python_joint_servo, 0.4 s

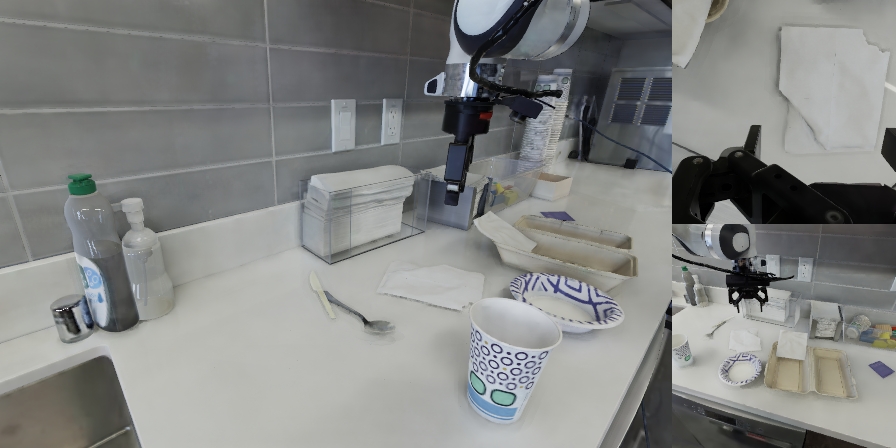R joints 10 5 -16 -120 2 126 -34, 559 -53 159, 0 0 -100, -44 90 0, 88. Camera 232 488 340, 72 -59 -36, -63 -78 1
arm.servo_j([0.177, 0.082, -0.280, -2.095, 0.036, 2.191, -0.585])
arm.gripper.move(0.088)

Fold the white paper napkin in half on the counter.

arm.servo_j([0.176, 0.093, -0.280, -2.086, 0.038, 2.190, -0.587])
